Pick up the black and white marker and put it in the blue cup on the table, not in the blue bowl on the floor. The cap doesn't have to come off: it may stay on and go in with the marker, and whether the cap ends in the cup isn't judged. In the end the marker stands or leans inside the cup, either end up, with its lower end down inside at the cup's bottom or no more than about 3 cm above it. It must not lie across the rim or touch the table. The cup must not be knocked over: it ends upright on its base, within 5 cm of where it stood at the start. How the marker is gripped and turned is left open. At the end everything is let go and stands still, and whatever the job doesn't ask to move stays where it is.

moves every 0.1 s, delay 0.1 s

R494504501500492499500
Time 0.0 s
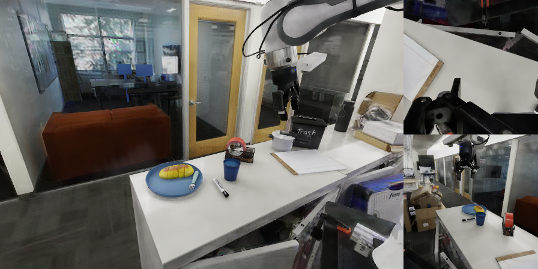C523 R575549411533594496434520428084e641464335

R488508501499484499500
R479514503499472497500
R473519505499464496500
R469523507499458495500
R467525507498454495500
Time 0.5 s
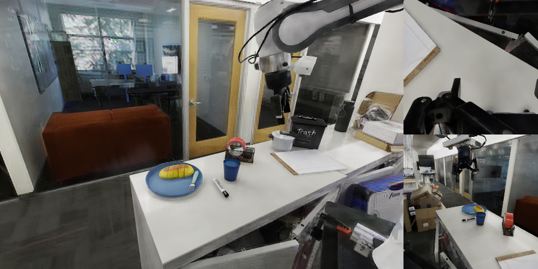C523 R568554411535594504460519410084e638464336

R467525508498453495500
R468525508498452495500
R468525508498452496500
R468525508498452496500
R469525508498452496500
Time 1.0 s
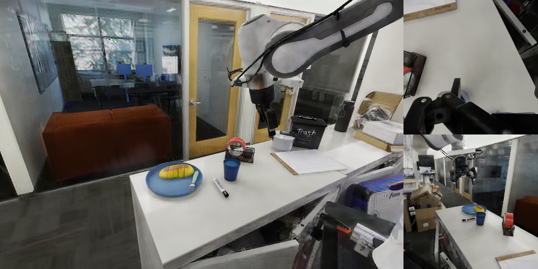C523 R557563412533592520512517402084e634465339

R469525507498452495500
R469526506498452495500
R469527506498451495500
R469528505498451496500
R470529505498452496500
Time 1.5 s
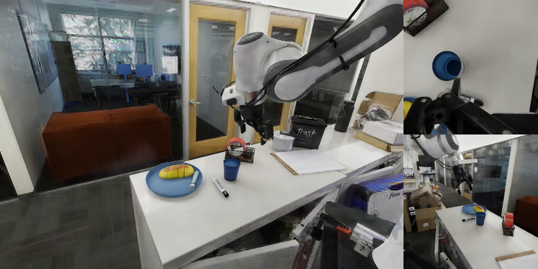C523 R544574414519592535571511431084e629465341

R471529505498452496466
R472530505498452496466
R474532505498452496470
R475533505498452496479
R477535505498452496488
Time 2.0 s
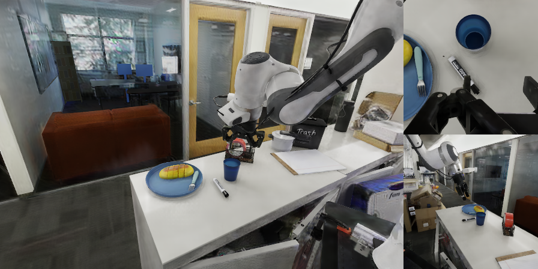C523 R534586414502593538598505483053e624466345

R478536504498452496500
R482534504499455496500
R485533504499458497500
R490529504499469498500
R493526504499478499500
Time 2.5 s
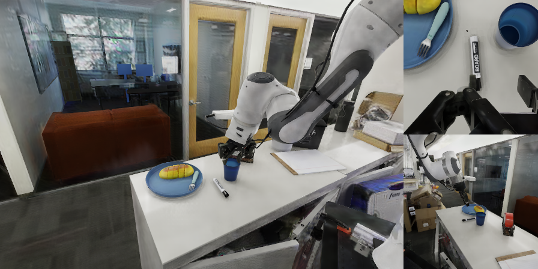C523 R528598414487594533593500537050e618468350

R496517504499487500500
R497509503499493501500
R497503503499496501500
R497499503
R497498503
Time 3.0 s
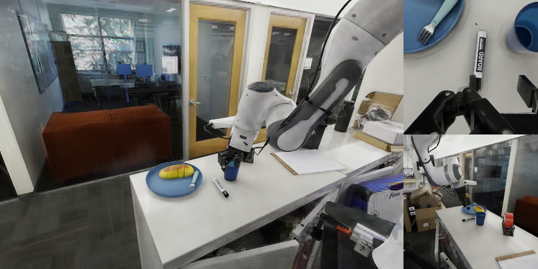C523 R527603415486594530589498546050e614470352

R497498503
R498498503
R499499502
hold
hold
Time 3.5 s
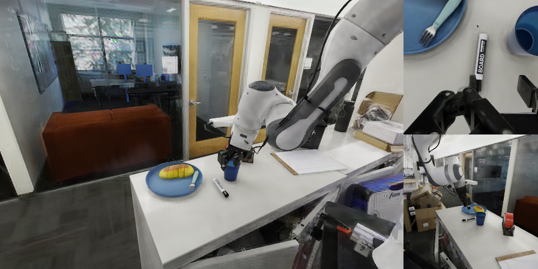C523 R527603416484594530588500547050e614470352

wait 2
R497509493500502500500
R495518487500505500500
R494531486500506500500
R494540487501506500500
R496545492501505500488
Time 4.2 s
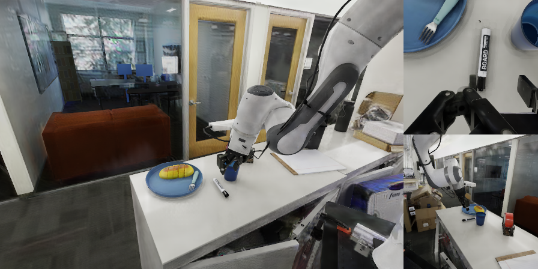C523 R526609412485594530590500544050e610471354

R497544498501504500488
R496534503501503500491
R495528505
R494522506
R494519505
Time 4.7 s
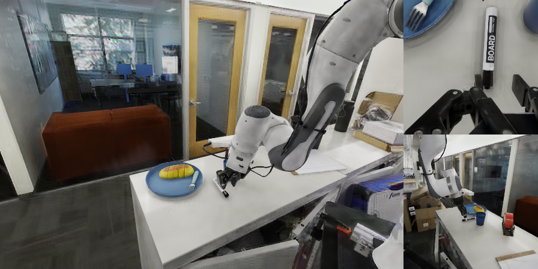C523 R527621410486595529591501542038e602476358

R495517505
R495514504
R495512504
R495511504
R496510504
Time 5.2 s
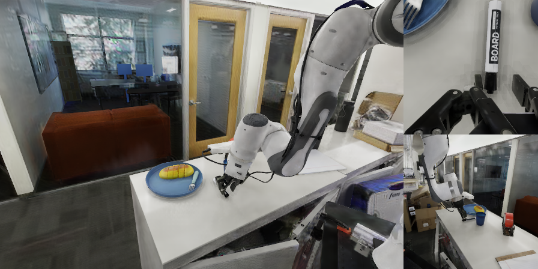C523 R526627410486595529591501541038e597479360

R496511504
R497509504
R496506504
R496503504
R496501504
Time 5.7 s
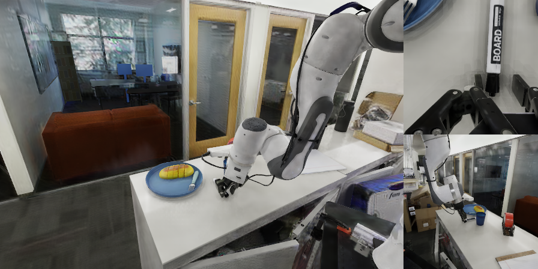C523 R526630410486595529591501541038e595481360

R497500504
R497500504
R498500503
R498501502
hold
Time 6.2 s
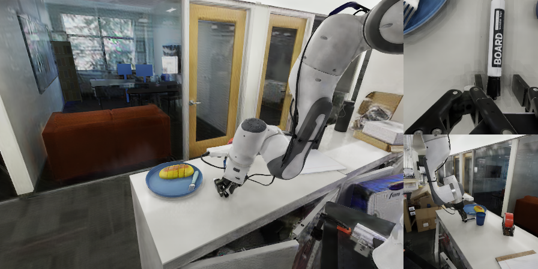C523 R525630411486594531591500541038e594482360

R500500501501500500462
R500500500500500500462
R500499500500500500466
R500499500500500500475
R500500499500500500484
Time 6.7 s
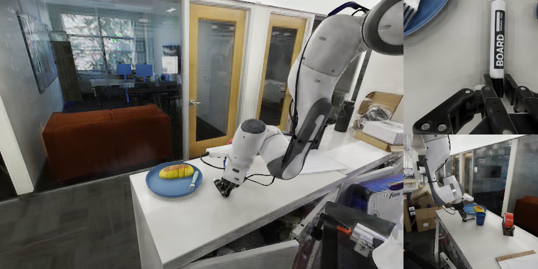C523 R525630411486594531591500541016e593482360

R501500499500500500484
R501500499500500500485
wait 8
R501485500
R501470499
R501446500
R504426499
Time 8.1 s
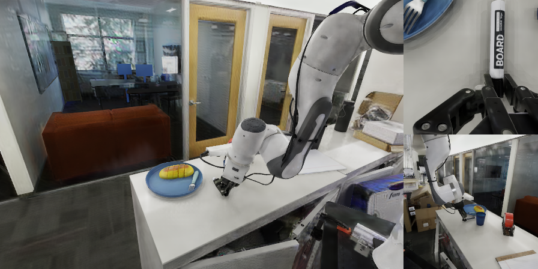C523 R523627412485594531591501541016e597480358

R509424498495509502490
R513430495490517504490
R517443493486523506490
R517454492484525507490
R515460492483526507490
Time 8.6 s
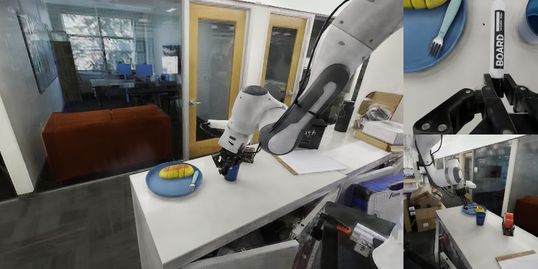C523 R522603413483595525597513518016e611471353

R513463491482527507490
R511462491482527508490
R508461492481527509490
R506459493481527509490
R503458494481528509490
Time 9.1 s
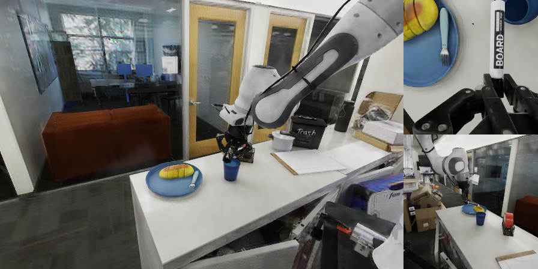C523 R524591414478597512594525478016e620467349

R502459497481528510490
R501460499481528510490
R502466507481529510490
R501471513480529510490
R500483519480528511490
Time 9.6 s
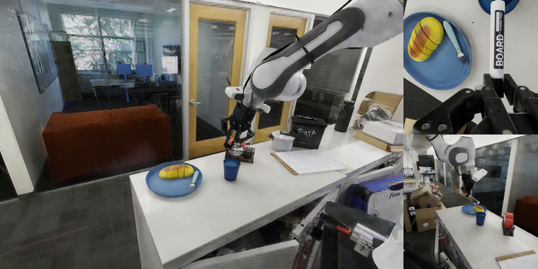C523 R525579418468595504574528439016e625466347

R499493523480528511490
R497503524480528511490
R495510525480528511490
R492513526480528512490
R490514528481528512490
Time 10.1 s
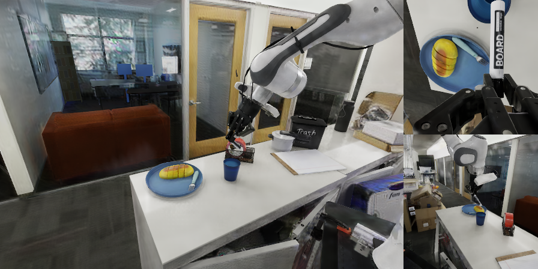C523 R527579427457590499545520413016e624467350

R489513529483527512490
R489512530484527512490
R489510526486522510490
R489507522488518509490
R488502514492511507490
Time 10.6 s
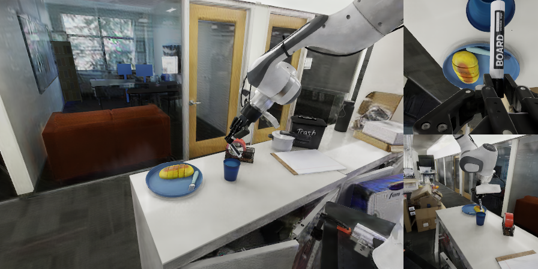C523 R527585438445584499508503400016e619469356

R488498507496506505490
R488496502498502504490
R488494500499501504490
R489494500499500504490
R489495499499500504490
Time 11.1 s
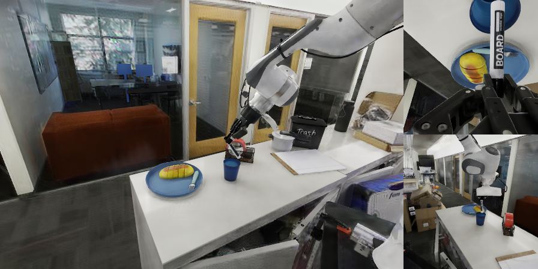C523 R526586440443582499502500400016e617470358

R490496499
R493498498
R497500499
hold
hold
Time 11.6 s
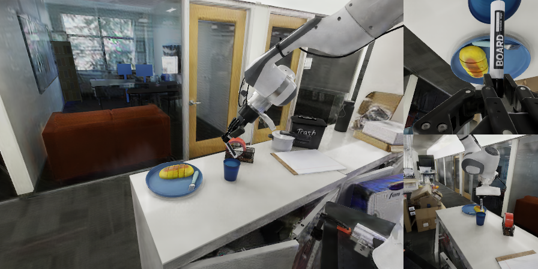C523 R524585440441581499502500400016e617470358

hold
hold
R499499498
R499499499
hold
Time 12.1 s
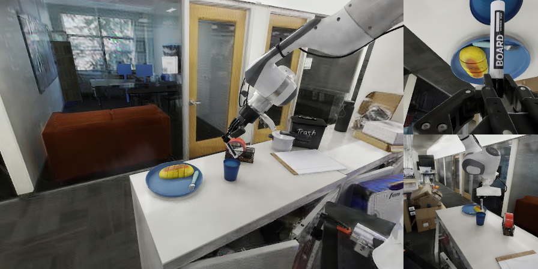C523 R524585440441581498503500400016e617471359

hold
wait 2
R499508499500500505490
R498517498500500511490
R505528498500500516490
R513537499500500518490
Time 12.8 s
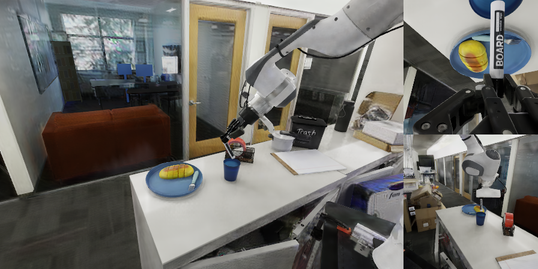C523 R522587440433574498502500400016e616471361

R515531499500500513490
R515529499500500509490
R510524497501499506490
R507522494501499505490
R507521493500499503490
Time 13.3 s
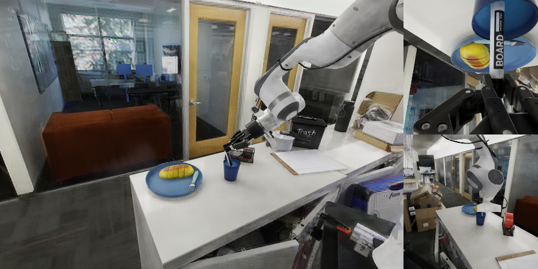C523 R526598441422563498502500400016e613475367

R507516493
R507514494
R506512495
R505512495
R505513495
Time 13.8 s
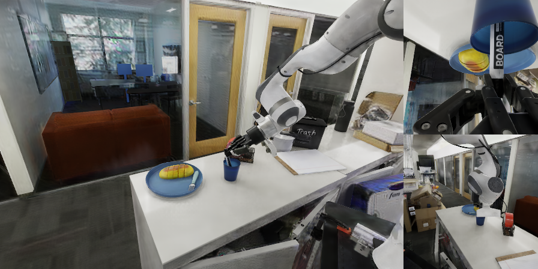C523 R526602441421561497503500400016e612476370

R505514495
R505514496
R504511496
R504508497
R503505498
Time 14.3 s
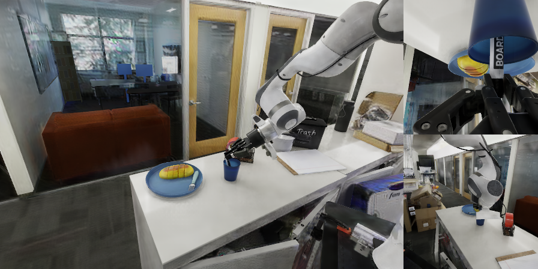C523 R527605440421562497503499400016e611477371

R503504498
R503504498
R503503498
R503503498
R502502498
R502501498
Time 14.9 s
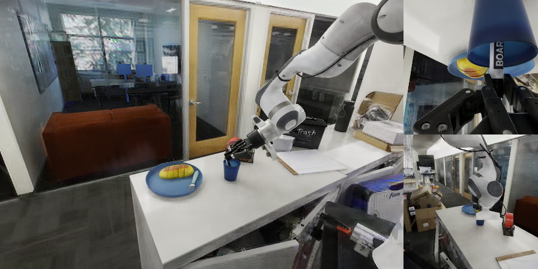C523 R527606440421562497503499400016e611478372

R502501498
R502500498
R501500499
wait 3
R501499500501501500521
R501499500501501500521
